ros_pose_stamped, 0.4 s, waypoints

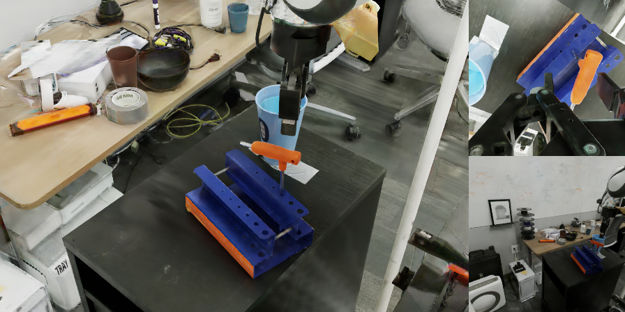R 436 -30 213, -1 4 -100, -44 90 4, 50. Camera 87 566 735, 46 -60 -65, -80 -60 0
pose: {position: {x: 0.4359, y: -0.0304, z: 0.2131}, orientation: {x: -0.226, y: 0.974, z: 0.021, w: 0.001}}
gripper: {position: 0.0498}

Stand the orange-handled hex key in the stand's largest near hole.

pose: {position: {x: 0.4235, y: -0.0046, z: 0.2194}, orientation: {x: -0.109, y: 0.994, z: -0.001, w: 0.000}}
gripper: {position: 0.0500}
